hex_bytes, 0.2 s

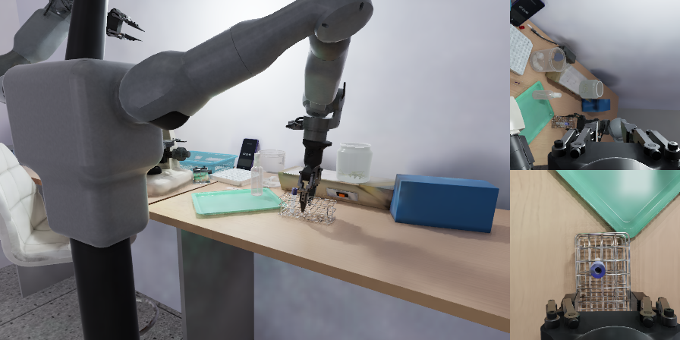R 147 303 877, -9 100 4, 46 0 89, 62. L -388 -205 1164, 90 41 -14, 39 -91 -12, 32. Camera 336, 0 22 98, 100 0 0

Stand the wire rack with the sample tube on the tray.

8017FE8017FA7FD7FFC1E800800800800800800A47
